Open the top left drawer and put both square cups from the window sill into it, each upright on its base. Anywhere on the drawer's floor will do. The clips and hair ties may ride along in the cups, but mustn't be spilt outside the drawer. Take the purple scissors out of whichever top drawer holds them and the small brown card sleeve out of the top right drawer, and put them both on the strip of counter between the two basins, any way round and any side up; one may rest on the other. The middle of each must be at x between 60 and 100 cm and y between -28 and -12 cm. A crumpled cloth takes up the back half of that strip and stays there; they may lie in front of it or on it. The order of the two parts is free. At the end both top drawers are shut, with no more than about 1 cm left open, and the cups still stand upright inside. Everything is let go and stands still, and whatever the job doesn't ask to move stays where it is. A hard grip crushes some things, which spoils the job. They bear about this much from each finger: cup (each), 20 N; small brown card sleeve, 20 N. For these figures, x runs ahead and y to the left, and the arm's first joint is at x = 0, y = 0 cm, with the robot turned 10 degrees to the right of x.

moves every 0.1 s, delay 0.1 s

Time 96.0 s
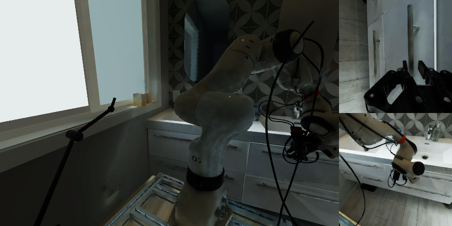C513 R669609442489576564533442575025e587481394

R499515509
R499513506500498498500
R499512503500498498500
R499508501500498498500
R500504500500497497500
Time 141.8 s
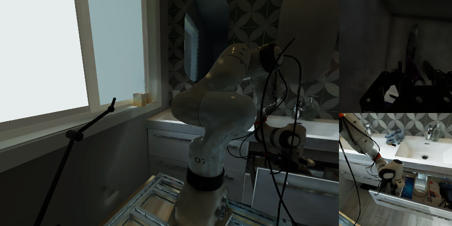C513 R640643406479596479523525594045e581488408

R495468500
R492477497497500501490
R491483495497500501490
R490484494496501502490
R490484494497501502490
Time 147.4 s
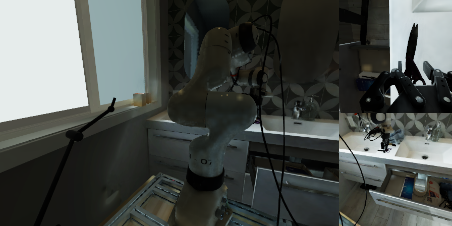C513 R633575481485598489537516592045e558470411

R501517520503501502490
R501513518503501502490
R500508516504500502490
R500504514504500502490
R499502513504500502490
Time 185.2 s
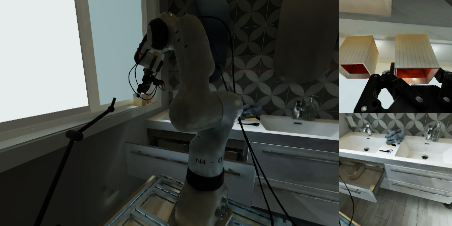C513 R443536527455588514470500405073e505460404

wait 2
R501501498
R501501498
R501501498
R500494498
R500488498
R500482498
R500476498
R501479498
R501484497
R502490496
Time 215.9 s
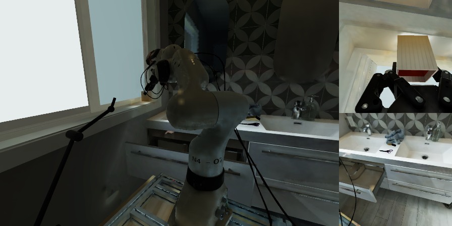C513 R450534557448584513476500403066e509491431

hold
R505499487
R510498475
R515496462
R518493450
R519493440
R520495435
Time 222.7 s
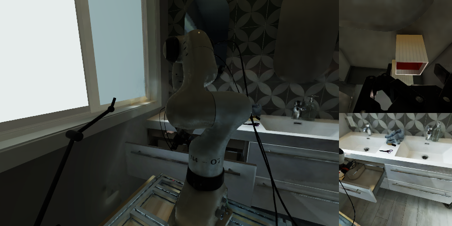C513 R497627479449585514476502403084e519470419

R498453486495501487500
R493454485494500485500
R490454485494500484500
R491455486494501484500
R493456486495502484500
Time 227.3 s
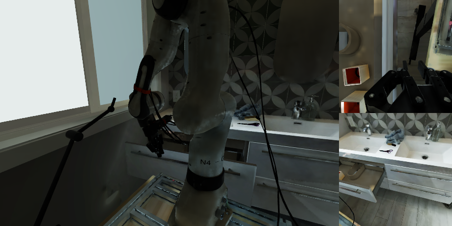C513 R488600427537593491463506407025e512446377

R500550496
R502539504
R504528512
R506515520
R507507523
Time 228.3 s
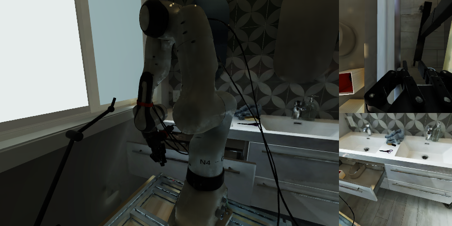C513 R492617434538592494463509408025e500455391

R522505557512500497500
R521505556512500496500e493513519
R520505555512500496500e492514519
R519505554511500496500
R519505554511500497500
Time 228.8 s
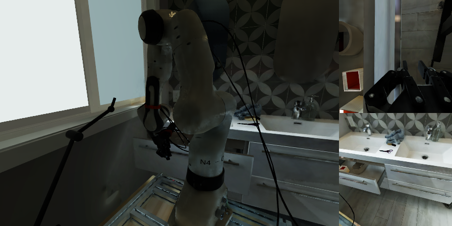C513 R499618452543590507465524410025e498458396

R519505555511500497500
R519505555512500497500
R519505555512500497500
R519505555512500496500
R519505555512500496500
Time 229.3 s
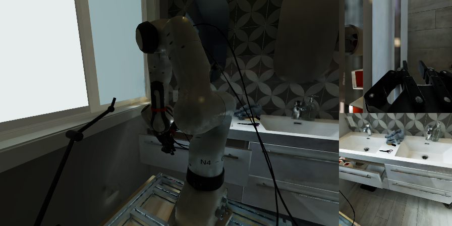C513 R506618469547586518466537414025e494463401

R518505555512500496500
R518505556513499496500
R518504556512499496500
R513503543509499497500
R511503540508499498500
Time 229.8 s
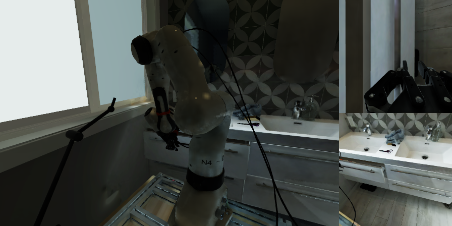C513 R513620485552580529468550420025e488471406

R509503536508499499500
R508502533507499499500
R505501526506499499500
R504500524504499500500
R504500522503499500500e502508509
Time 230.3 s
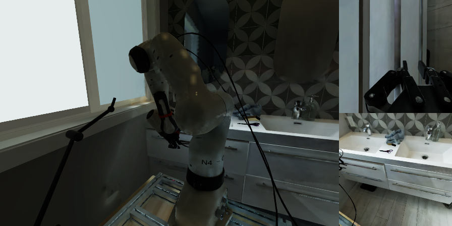C513 R517621495555576535470557423025e485476409

R503499521
R503499518
R503499518
R503499517
R503499517
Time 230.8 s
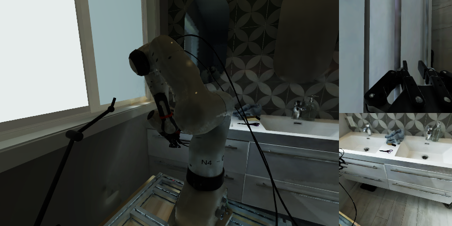C513 R519621499556575537471559425025e484479411

R503499518
R503499517
R502499514
R501499512
R500499509
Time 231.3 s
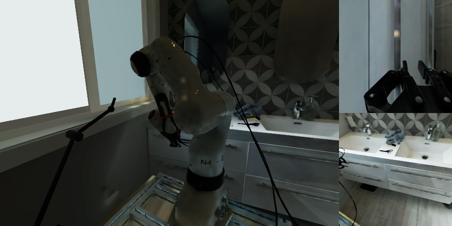C513 R520621502556574537470560426025e485480413

R499498508
R499498508
R500498508
R500498508
R500497507
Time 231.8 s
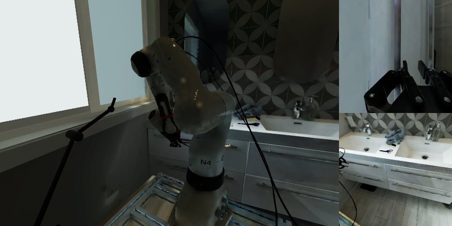C513 R520621502555575537470559425025e486480413

R500497507
R500497507
R500497507
R500497507
R500497507
R496493496
R491489486
R486482475500499503500
R481475464499499505500
R479468456497501509540
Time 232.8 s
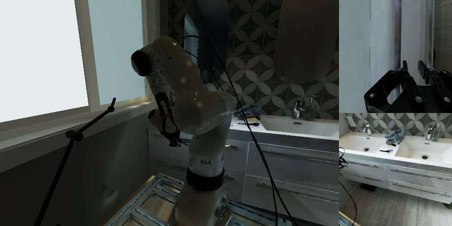C513 R518620502554575538471559424025e487478412

R480464451495502512540
R481461450492502516540
R480460451489502520540
R479461452488502523538
R479461454487501524530
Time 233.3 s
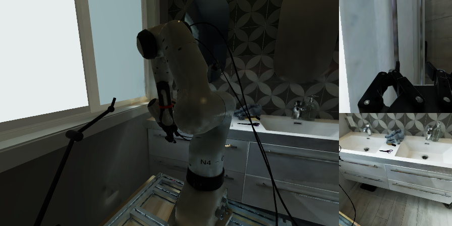C513 R511607495543584534463551422058e497464403

R478461454488501525521
R476462454488500525513
R475464454488500523500
R476466455489499522500
R482479459491499515500
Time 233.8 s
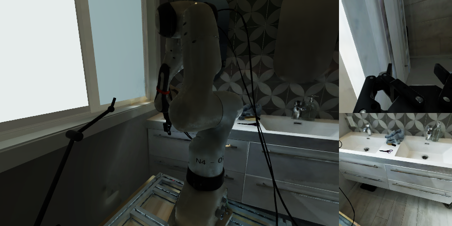C513 R505592490519595524450530419083e514452394

R488491464493499509500
R492502468495499504500
R493509471495500502500
R494511473495500501500
R494510475495500501500
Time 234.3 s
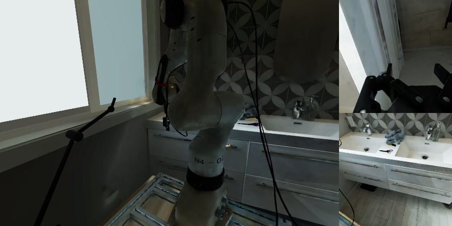C513 R502585485508598519448521417083e519448386

R495507479497500501500
R497503486
R498500493
R499498498
R499498501
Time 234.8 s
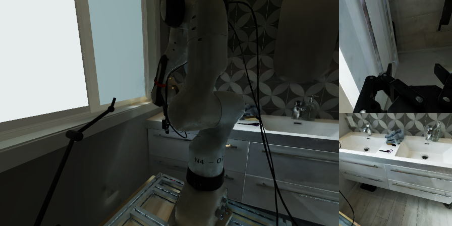C513 R501587479507598516448517416083e519448385

R499500502
R499501502
R499502502
R500502502
R500502502
R501502502
R501502502
R501502502
R501502502
R500501502
R500501502
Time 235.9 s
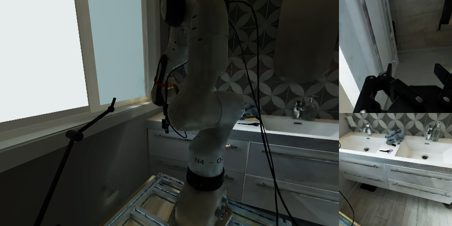C513 R501587479507598516448517416083e520447384

R499500502
R499500502
R499500503
R500500503
R500500502
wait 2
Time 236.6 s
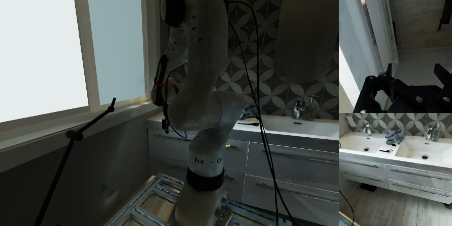C513 R501587480507598516448518416083e519447385

done
